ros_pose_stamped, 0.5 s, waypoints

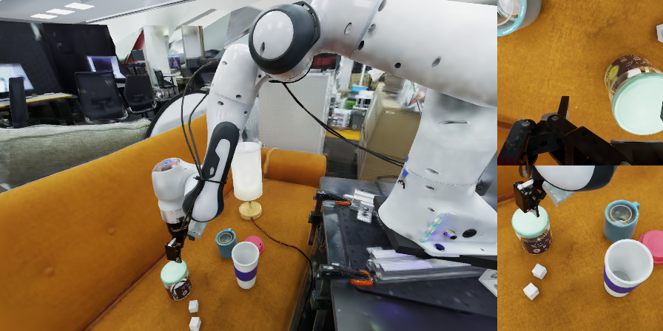R 628 37 151, 3 1 -100, -3 100 1, 89. Camera 279 424 732, 24 -85 -48, -97 -25 -4
pose: {position: {x: 0.6285, y: 0.0373, z: 0.1512}, orientation: {x: -0.016, y: 1.000, z: 0.006, w: 0.016}}
gripper: {position: 0.0885}

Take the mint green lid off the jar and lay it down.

pose: {position: {x: 0.6909, y: 0.0906, z: 0.1462}, orientation: {x: -0.072, y: 0.997, z: 0.009, w: 0.010}}
gripper: {position: 0.0890}
